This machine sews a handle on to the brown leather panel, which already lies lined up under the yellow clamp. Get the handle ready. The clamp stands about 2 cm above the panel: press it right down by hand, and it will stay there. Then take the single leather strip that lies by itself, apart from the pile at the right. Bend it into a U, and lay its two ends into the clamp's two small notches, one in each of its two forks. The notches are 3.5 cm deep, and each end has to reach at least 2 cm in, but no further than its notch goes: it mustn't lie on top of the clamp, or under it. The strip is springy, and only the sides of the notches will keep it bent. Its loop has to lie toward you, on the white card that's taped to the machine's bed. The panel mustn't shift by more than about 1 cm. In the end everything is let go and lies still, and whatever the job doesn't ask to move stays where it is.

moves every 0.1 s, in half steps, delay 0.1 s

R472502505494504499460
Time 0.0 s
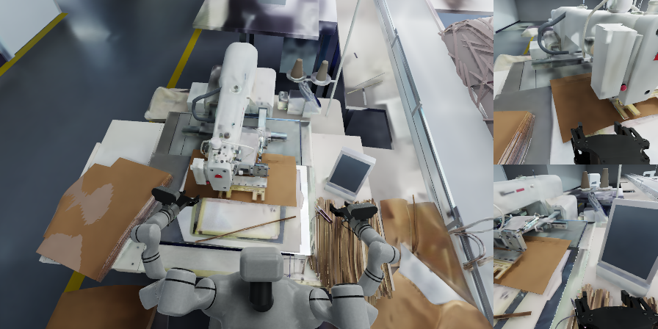C555 R602776388486558580599503515062e593763287 L444777403530560574593499463062e429762302

R446504511488508498460
R424498517486506497460
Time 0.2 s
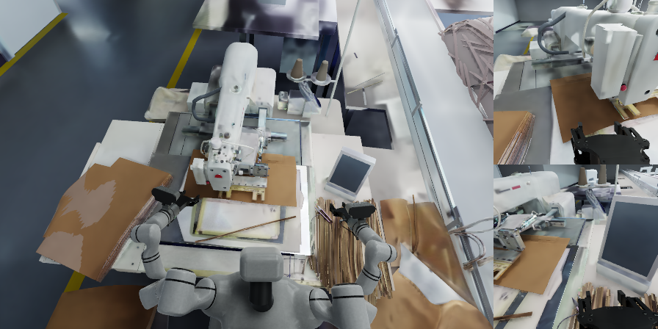C555 R597777389489562578599503511031e591763290 L444777403530560574593499463062e429762302

R428498519484508496470e496490553
R428498519487506495482e499486555
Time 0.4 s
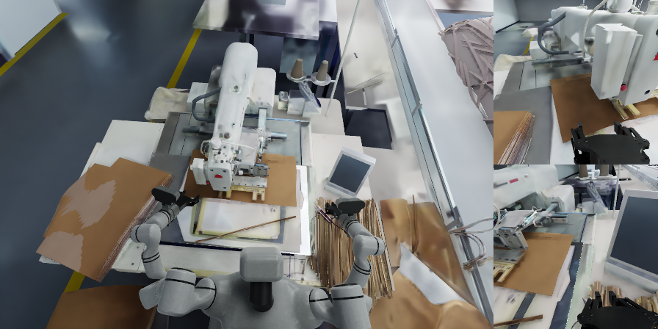C555 R589778390492567574600504507005e590763296 L444777403530560574593499463062e429762302

R437498515486506492500
R432500515484508496500
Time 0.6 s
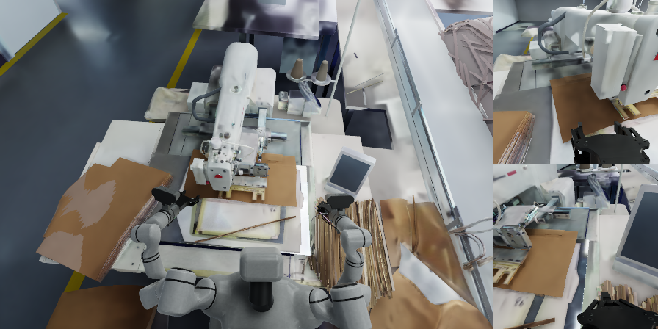C555 R583778391496571570600502504000e589761302 L444777403530560574593499463062e429762302

R427498517486506497500
R426500514488506498500e488470562
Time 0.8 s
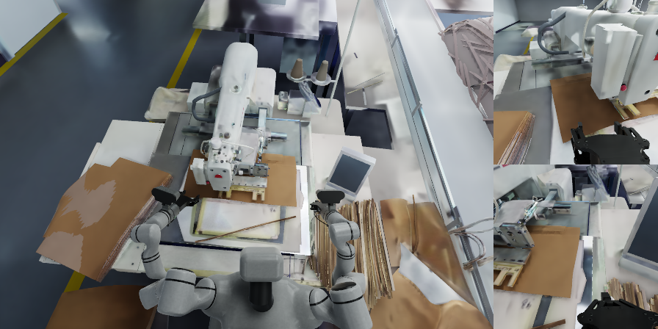C555 R576778393499575566600501501000e586759309 L444777403530560574593499463062e429762302

R424502513489504499500e493468558
R436502512490504494500
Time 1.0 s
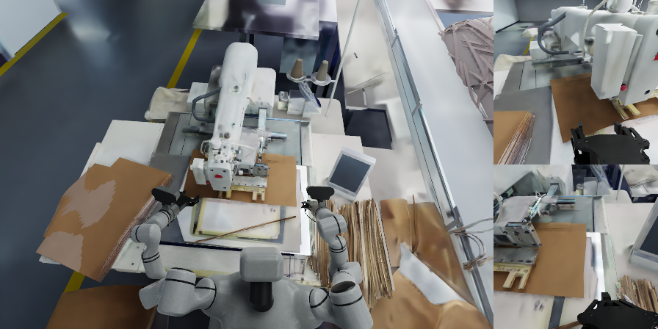C555 R570779394499578563600502499000e585757314 L444777403530560574593499463062e429762302

R433502513493504496500
R423504510494502499500e470476541
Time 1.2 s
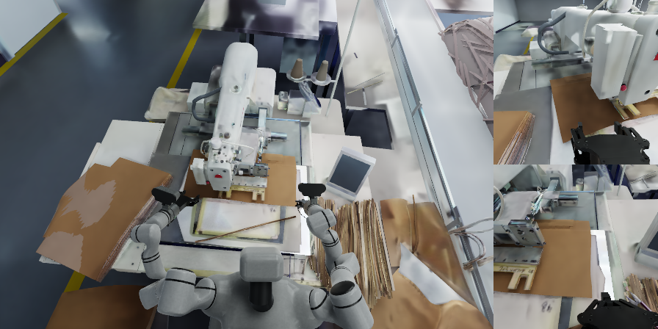C555 R562780395502580560600500496000e581754320 L444777403530560574593499463062e429762302

R424506508495502502500e479472538
R431504510496500500500
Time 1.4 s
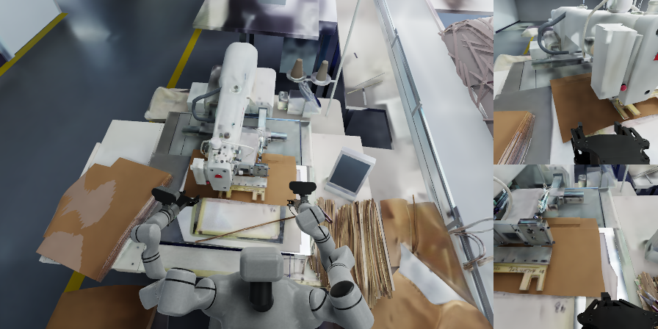C555 R556781395502581558600501495000e578752322 L444777403530560574593499463062e429762302

R429504509496502500500
R425506507496502500500
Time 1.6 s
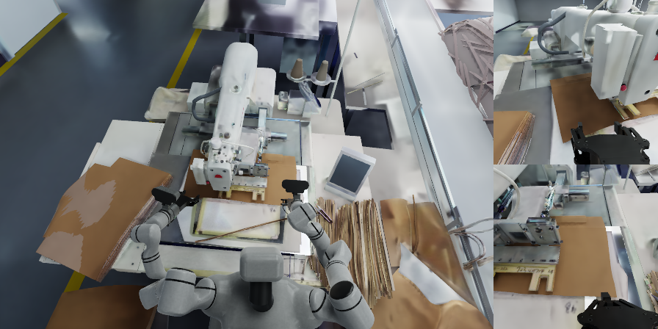C555 R547781397503583556600501493000e574750326 L444777403530560574593499463062e429762302

R425508504494500499500e465466533
R425508504494500499500e472460535
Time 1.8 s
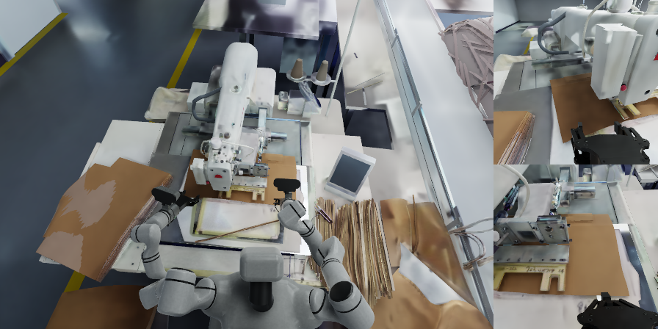C555 R542782397504584555600501492000e570748328 L444777403530560574593499463062e429762302

R436502508497500498500
R458500506
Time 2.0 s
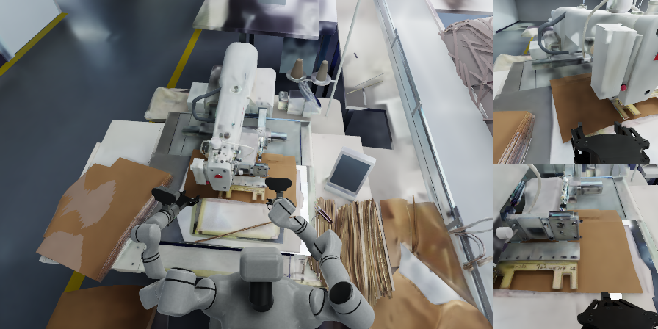C555 R534783397505585553600500492000e566744331 L444777403530560574593499463062e429762302

R462504502497500501500
R464504503e490470522
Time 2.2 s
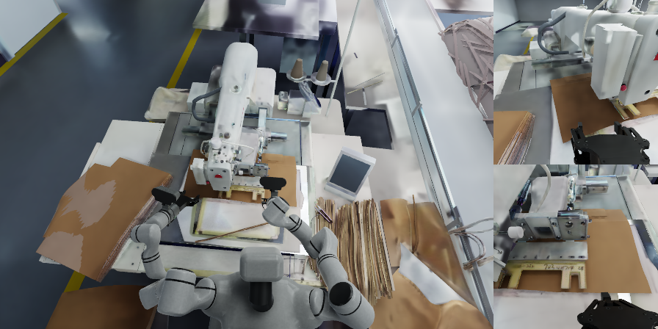C555 R530784398505585552600500491000e564742333 L444777403530560574593499463062e429762302

R461502504497500501500e494464524
R476498507
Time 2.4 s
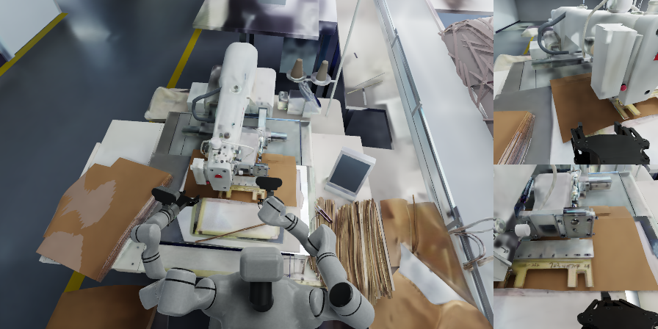C555 R527785397504586551600500491000e563740334 L444777403530560574593499463062e429762302

R481498505
R481502501500502500500
